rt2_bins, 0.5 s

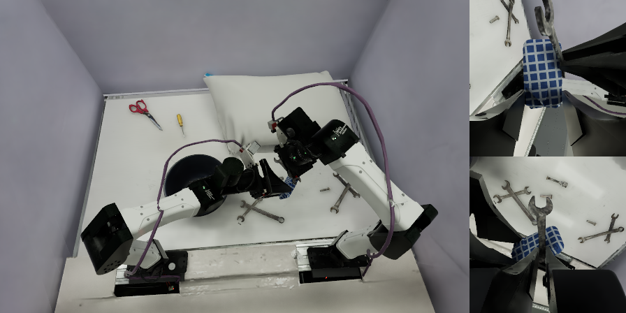R 211 -130 260, 29 19 -94, 53 -85 0, 10. L 171 -103 227, 23 -93 -28, -14 -32 94, 52. Camera -111 41 969, 47 -1 -88, -3 -100 -1

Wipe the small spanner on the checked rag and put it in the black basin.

0 127 127 127 127 129 128 255 133 130 112 128 127 131 220
